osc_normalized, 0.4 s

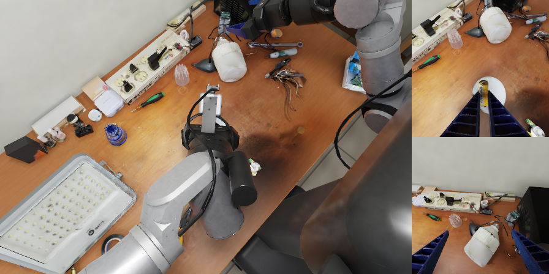R 444 -203 244, 81 16 -56, 18 -98 -2, 103. L 317 28 148, 49 -55 -67, -75 -66 0, 14. Camera 154 213 720, 24 -25 -94, -71 -70 0

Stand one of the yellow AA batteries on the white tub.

[0.000, 0.000, 0.000, 0.000, 0.000, 0.000, -1.00, 0.091, -0.070, -0.111, -0.361, -0.291, -0.093, 0.87]
